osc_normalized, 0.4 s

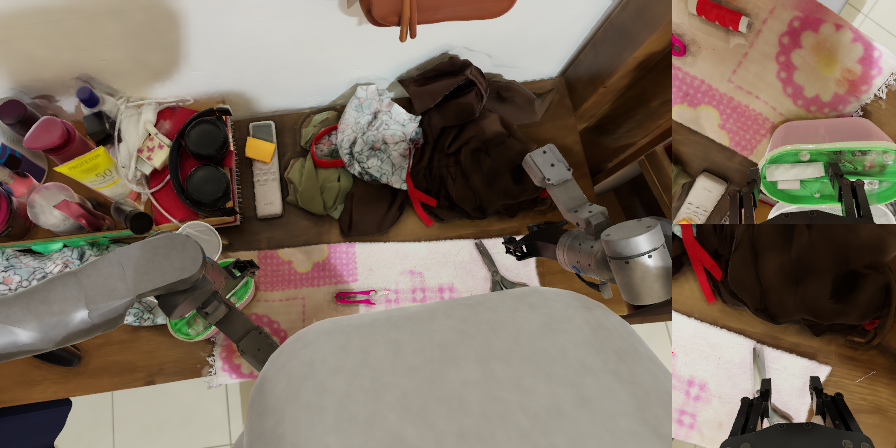R 264 -254 89, 34 12 -93, 32 -95 0, 36. L 237 199 85, 5 -7 -100, -57 81 -9, 65. Camera 118 54 896, 24 -3 -97, -12 -99 0

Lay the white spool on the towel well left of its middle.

[0.000, 0.000, 0.000, 0.000, 0.000, 0.000, 0.00, 0.004, -0.004, -0.011, 0.000, 0.000, 0.000, -0.84]
